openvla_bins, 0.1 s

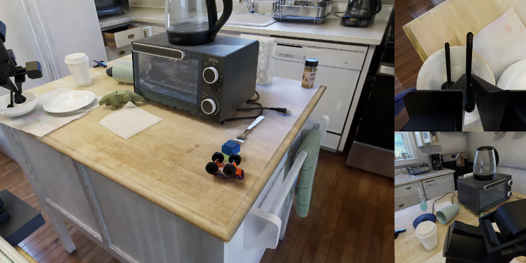R -602 -138 883, -12 60 79, 92 -24 32, 5. Camera 405, -4 -85 -53

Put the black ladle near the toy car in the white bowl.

128 132 131 128 128 128 0
